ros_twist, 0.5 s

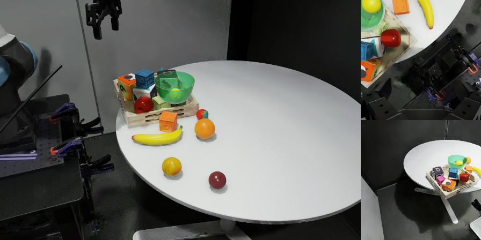R 351 4 366, -3 -2 -100, -67 -74 3, 85. Camera 255 -940 699, 27 77 -58, 94 -33 0

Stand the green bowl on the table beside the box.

twist: {linear: {x: 0.229, y: 0.087, z: -0.134}, angular: {x: -0.12, y: 0.10, z: 0.03}}
gripper: {position: 0.036}
